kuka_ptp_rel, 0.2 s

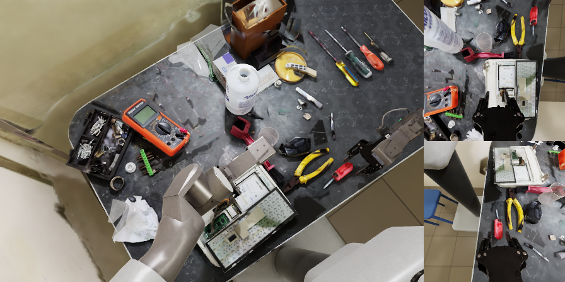R joints 76 96 -113 -120 23 -4 50, 209 -230 53, -5 61 -79, 100 9 0, 41. L joints -112 46 124 -117 -66 45 -28, 348 99 123, 3 -30 -95, -100 -8 0, 43. Camera 261 194 985, 23 -13 -97, -53 -85 -1

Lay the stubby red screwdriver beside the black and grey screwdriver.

R: PTP_REL {A1 -0.02, A2 0.05, A3 -0.04, A4 -0.06, A5 0.00, A6 0.05, A7 -0.07}
R: GRIP(41.9)
L: PTP_REL {A1 -0.06, A2 0.00, A3 -0.01, A4 0.04, A5 -0.02, A6 0.01, A7 -0.11}
L: GRIP(43.5)
